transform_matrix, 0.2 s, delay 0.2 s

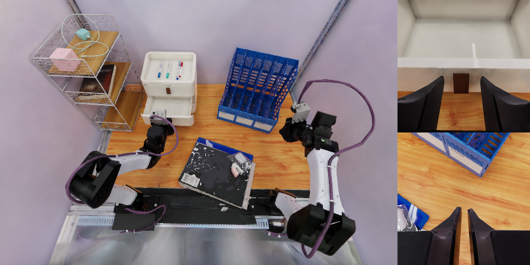R 294 -349 195, 79 21 -58, 25 -97 0, 9. L 379 192 144, 99 -3 -13, -3 -100 2, 43. Camera -114 11 860, 51 2 -86, 2 -100 -1
right matrix: 0.562 0.254 0.787 0.294 0.146 -0.967 0.208 -0.349 0.814 -0.002 -0.581 0.195; gripper: 0.009
left matrix: 0.126 -0.027 0.992 0.379 0.018 -0.999 -0.029 0.192 0.992 0.021 -0.125 0.144; gripper: 0.043

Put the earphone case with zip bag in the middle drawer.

right matrix: 0.563 0.255 0.786 0.294 0.146 -0.967 0.208 -0.349 0.813 -0.003 -0.582 0.195; gripper: 0.008
left matrix: 0.269 -0.369 0.890 0.325 -0.181 -0.927 -0.329 0.136 0.946 -0.072 -0.316 0.137; gripper: 0.078
